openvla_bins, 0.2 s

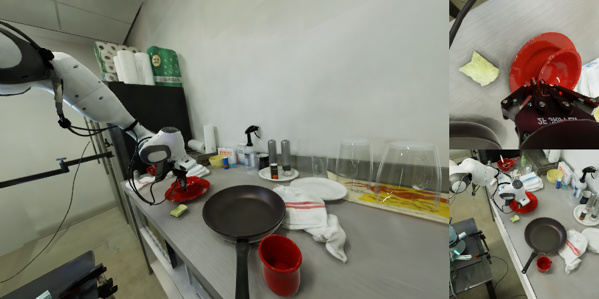R -207 209 763, 6 86 51, -29 -48 83, 8. Camera 394, -13 -97 -22

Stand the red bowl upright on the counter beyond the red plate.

145 112 129 128 128 128 0
